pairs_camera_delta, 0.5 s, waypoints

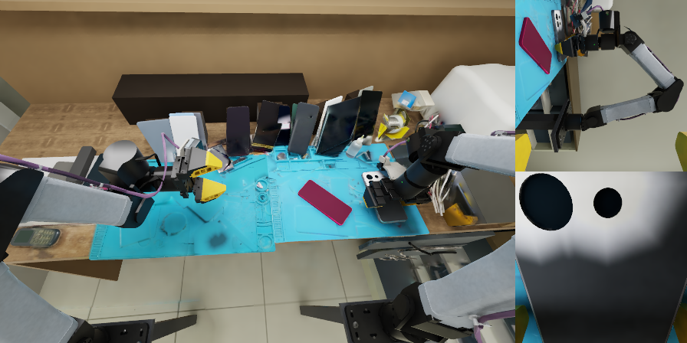R 376 91 612, -4 57 82, 100 -4 8, 92. L -87 12 472, 100 -3 7, 4 -55 -84, 92. Camera 565, 4 -53 -85

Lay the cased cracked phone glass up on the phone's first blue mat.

R: position x=+1 y=-8 z=+1 rotation rx=+1.7 ry=+0.4 rz=-0.2 grip=+1 | L: rotation rx=+0.1 ry=+0.0 rz=+0.0 grip=+1
